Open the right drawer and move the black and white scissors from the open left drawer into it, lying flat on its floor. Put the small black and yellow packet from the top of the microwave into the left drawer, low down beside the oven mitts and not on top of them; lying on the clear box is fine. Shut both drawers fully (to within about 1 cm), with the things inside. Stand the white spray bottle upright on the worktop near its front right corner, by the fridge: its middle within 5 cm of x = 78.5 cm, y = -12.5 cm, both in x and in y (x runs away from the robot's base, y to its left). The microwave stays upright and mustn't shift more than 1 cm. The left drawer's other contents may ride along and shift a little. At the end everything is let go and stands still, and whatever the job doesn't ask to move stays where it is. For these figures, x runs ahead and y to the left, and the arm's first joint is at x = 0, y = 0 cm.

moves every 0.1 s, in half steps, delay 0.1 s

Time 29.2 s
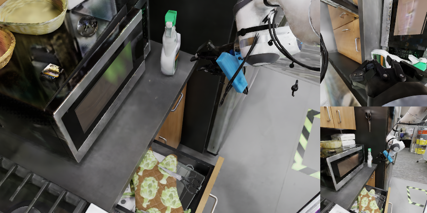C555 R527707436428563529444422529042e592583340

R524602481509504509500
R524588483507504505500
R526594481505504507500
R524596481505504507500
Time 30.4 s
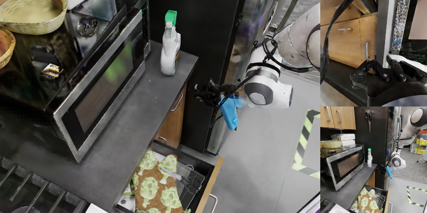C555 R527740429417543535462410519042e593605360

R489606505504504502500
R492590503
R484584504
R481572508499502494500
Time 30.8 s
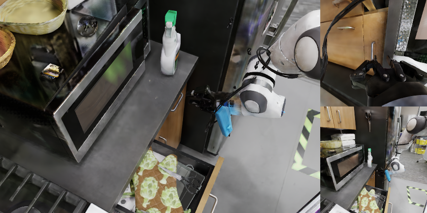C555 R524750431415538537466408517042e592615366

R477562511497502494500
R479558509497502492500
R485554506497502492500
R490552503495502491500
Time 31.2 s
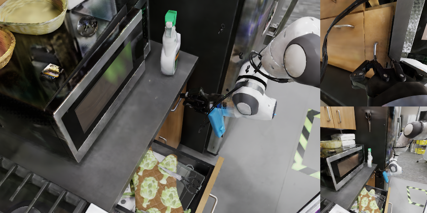C555 R518756433415537537467407516042e590622368

R492544503495502493500
R494540503495504491500
R496538500495504491500
R498538498495504491500
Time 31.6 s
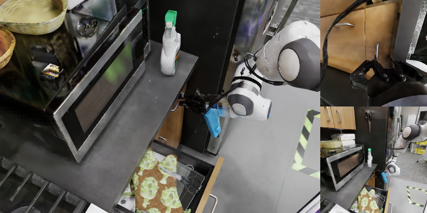C555 R516758435415537537467407515042e588625369

R494536499495502491500
R496534496495502491500
R500532496493502493500
R505528493493504493500
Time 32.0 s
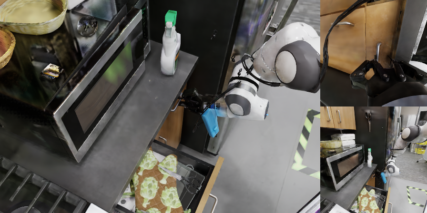C555 R514760436415537537466407515042e587627369

R511526493493504493500
R513526490493504493500
R513526490493504491500
R513524490493504493500
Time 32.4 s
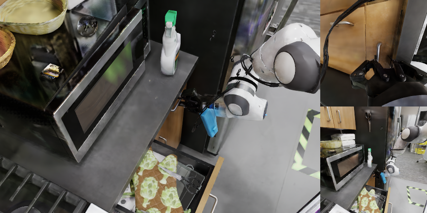C555 R513760436415537538466407516042e586628369

R509518491495502495500
R505510493
R505506495
R504500498
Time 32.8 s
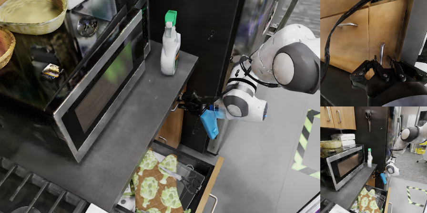C555 R514763435417540538464408518042e586628369

hold
hold
hold
R502498500500500500460
R502498500500500500460
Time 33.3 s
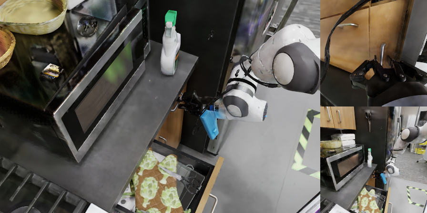C555 R514763435417541538464409518041e586628369

R502498500500500500460
R502498500500500500470
R502498500500500500479
R502498500500500500488
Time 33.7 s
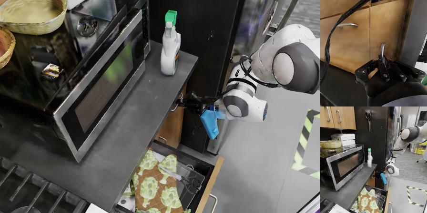C555 R515763435417541538464409518011e586628369

R500496500500500500490
R500496500500500500489
R500496500500500500489
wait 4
R527496487
R553496472
R555496471
R578496461
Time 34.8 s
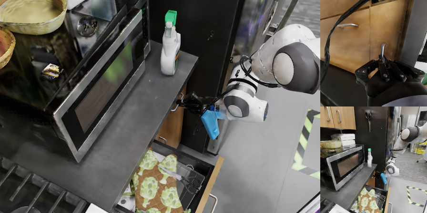C555 R516763434417541538464409519011e586627369

R593496453
R597496450
R608496445
R614496440
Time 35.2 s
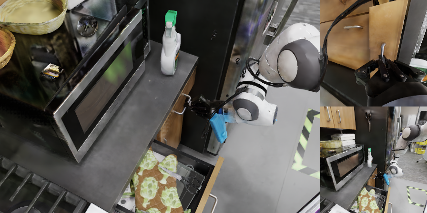C555 R524763430417541538464409519011e589625369

R608496443
R610496443
R614496440
R604496445
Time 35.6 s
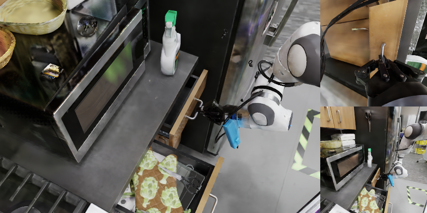C555 R536763425417541538464409519011e594622369

R608496443
R612496440
R604496443
R608496441
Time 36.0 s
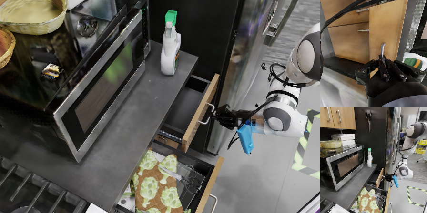C555 R547763419417541538464409519011e599620369

R606496443
R600496446
R579496454
R572496459
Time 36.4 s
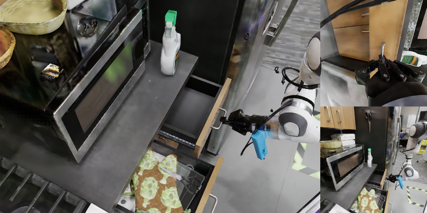C555 R558763413417541538464409519011e604619369

R562496464
R558496465
R555496467
R551496470
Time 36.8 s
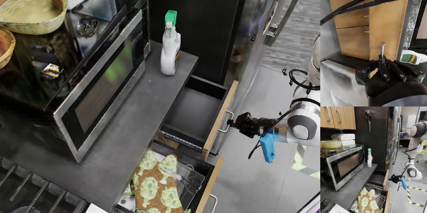C555 R564763410417541538464409520011e606618369

R547496470
R543496473
R541496473
R541496473
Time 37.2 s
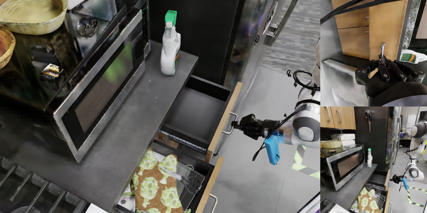C555 R568763409417541538464409520011e608618369

R537496475
R534496478
R528496481
R526496481
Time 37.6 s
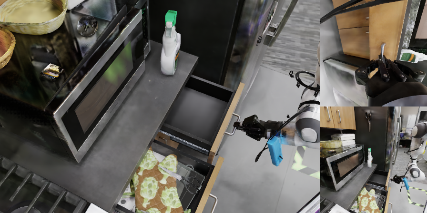C555 R570763408417541538464409520011e609618368

R524496481
R520496484
R516496486
R512496486
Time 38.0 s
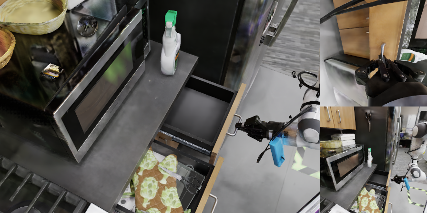C555 R571763407417541538464409520011e610618368

R511496489
R509496489
R507496489
R507496491
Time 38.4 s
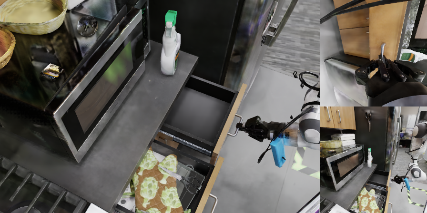C555 R572763407417541538464409520011e611618368

R505496491
R505496491
R505496491
R505496491
R505496491
R505496491
R505496491
R505496491
R505496491
R505496491502498502537
R505496491502498502537
R505496491502498502537
